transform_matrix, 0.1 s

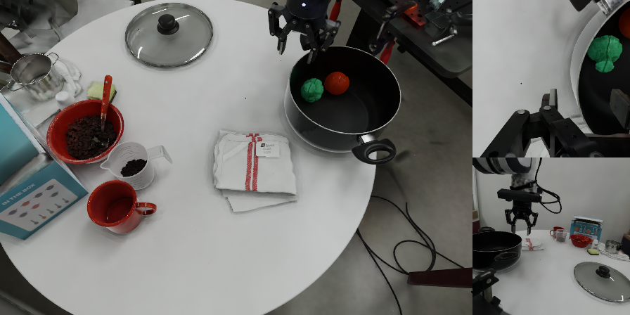R 452 70 152, 0 0 -100, -56 83 1, 59. Camera 827 430 661, -24 -38 -89, -85 53 0
matrix: -0.829 -0.559 -0.003 0.452 -0.559 0.829 0.004 0.070 0.000 0.005 -1.000 0.152; gripper: 0.059

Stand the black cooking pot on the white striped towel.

matrix: -0.830 -0.558 -0.003 0.453 -0.558 0.830 0.004 0.070 0.001 0.005 -1.000 0.150
